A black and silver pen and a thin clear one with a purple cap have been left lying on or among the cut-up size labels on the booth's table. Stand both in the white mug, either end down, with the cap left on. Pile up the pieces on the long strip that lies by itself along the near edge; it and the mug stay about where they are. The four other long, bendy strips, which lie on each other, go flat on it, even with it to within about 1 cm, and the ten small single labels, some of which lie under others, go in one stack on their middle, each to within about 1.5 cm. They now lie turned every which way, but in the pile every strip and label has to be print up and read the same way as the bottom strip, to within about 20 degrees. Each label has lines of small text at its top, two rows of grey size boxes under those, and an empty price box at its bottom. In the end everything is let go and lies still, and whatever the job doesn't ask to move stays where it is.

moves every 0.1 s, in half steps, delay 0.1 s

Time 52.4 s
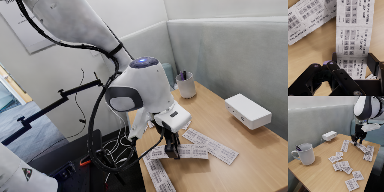C529 R482616335498600499534502594054e431453337

R416466471498608494490
R420466472498604494490
R424468477499600493490
R439472486501584494490
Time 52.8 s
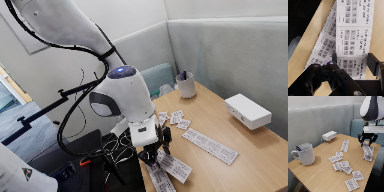C529 R468615330497600497577504563054e428450339

R451474491502568493490
R473492496502546493490
R492508499503530495490
R506524501503516495490
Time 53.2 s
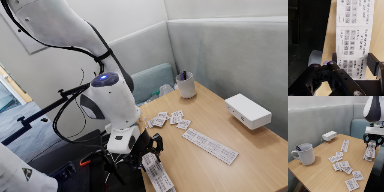C529 R460615329497600497592503540054e427449338

R516538497502506496490
R524544498
R527544498e564552468
R528532500e551542474
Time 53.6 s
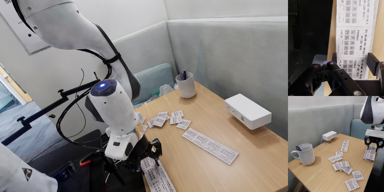C529 R459621328497600499594503535054e434454335

R527522501
R527510501
R527500501501498494490
R524494501498498494490
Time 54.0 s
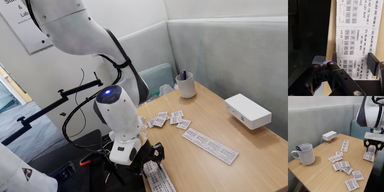C529 R459624328497600499594503535054e439458333

R524494501
R521494501
R521494501
R518494500
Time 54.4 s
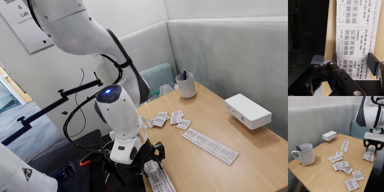C529 R460624329498600498594502535054e439458333

R514496499
R506498498
hold
hold
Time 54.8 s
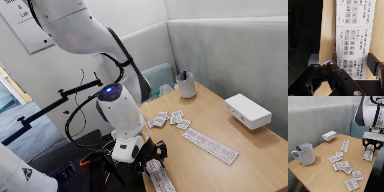C529 R462624329499600498594501535054e439458332

hold
hold
hold
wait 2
R500498500500500500523
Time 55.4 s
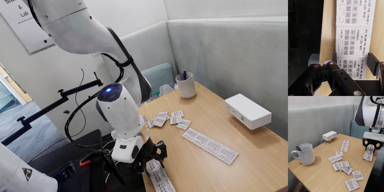C529 R462624329499600498594501535054e439458332

R500496500500500500523
R518482506502498499523
R536468512502494499514
R567454522503490500505
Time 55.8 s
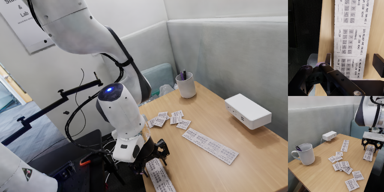C529 R465624329501600498593500538077e437457334

R580442535503488503500
R591446547504488505500
R596458551502488506500
R603478547502486506500
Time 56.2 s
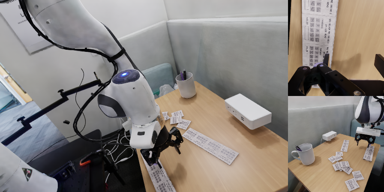C529 R481617334502600499589498546077e432455341

R613492539501486507500
R616520534499484506500
R620542533498484507500
R611560531496486508500
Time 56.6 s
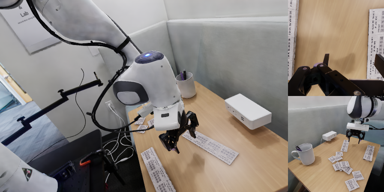C529 R499615341503600502584497554077e432459344

R603570527496486508500
R575568516495492507500
R550560508495496507500
R523546502496498508500
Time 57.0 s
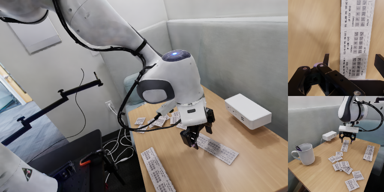C529 R511622345503600501581497559077e437468347

R507530502496500508500
R498516501498500507500
R496506501499502508500
R493502501499502508500
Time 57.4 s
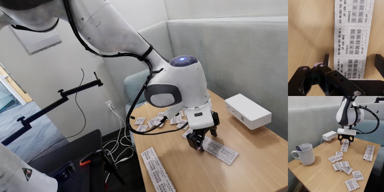C529 R514627345503600500580497560077e440474348

R493502501499502508500
R490502500499502508500
R492502499499502506500
R495500497
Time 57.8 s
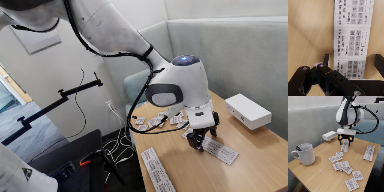C529 R513627345501600500580499560077e440474348

hold
hold
hold
hold
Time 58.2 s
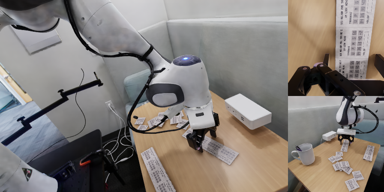C529 R513627345500600500581500559077e440474348

hold
R500498503500500500461
R500498503500500500461
R498498501500500500464
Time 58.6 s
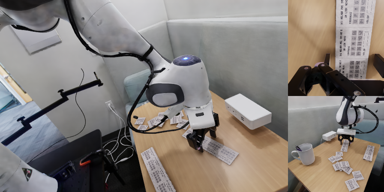C529 R513627345500600500581500559064e440474347

R498498501500500500474
R493496498500500500484
R493496498500500500484
R493496498500500500484
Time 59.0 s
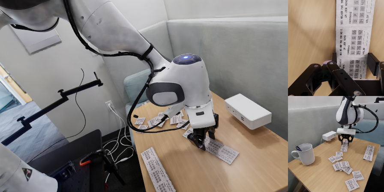C529 R513627345500600500581500559054e440473347

R493496498
R493496498
R493496498
R494496499
R494496499
R496496501
R498496501
R500496503
hold
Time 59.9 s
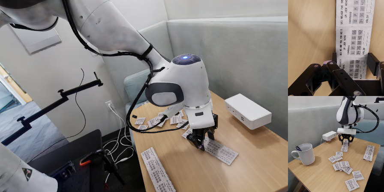C529 R513626345499600500581500559054e440473347

hold
hold
hold
hold
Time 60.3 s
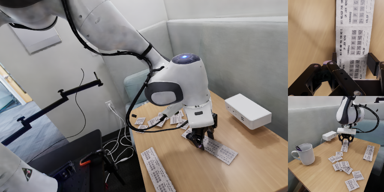C529 R512626345499600500581500559054e440472347

hold
R502490499
R502480499
R500452497499496498490
R497426497
R486412493498480501490
R472408492500466503490
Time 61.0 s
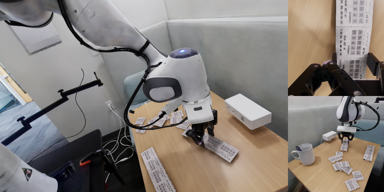C529 R513621345501600500580499560054e438468347

R450430487501440504490
R437452480499422506490
R426474476499404506490
R423486475500394503490
